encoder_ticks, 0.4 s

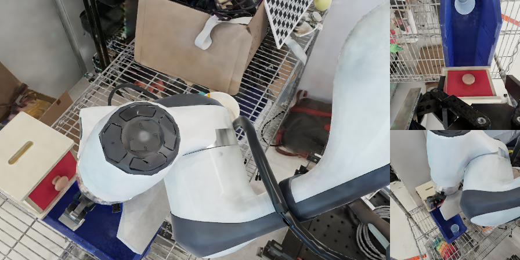R joints 14 26 12 -106 -34 153 49, 676 299 274, 45 2 -89, -4 100 0, 88. Camera 393 402 847, 29 -45 -84, -84 -54 0
2204,2342,2185,839,1667,3787,2602,88

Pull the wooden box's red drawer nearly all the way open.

2216,2353,2174,859,1655,3784,2612,88
